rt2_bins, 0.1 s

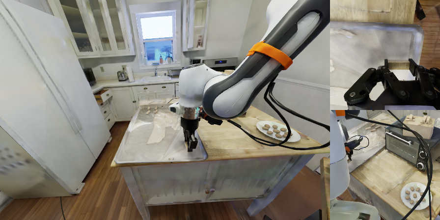R 513 200 51, -1 2 -100, -83 56 2, 48. Camera 298 483 428, 71 -53 -47, -63 -78 -7

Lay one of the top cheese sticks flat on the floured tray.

0 128 128 125 128 128 128 230
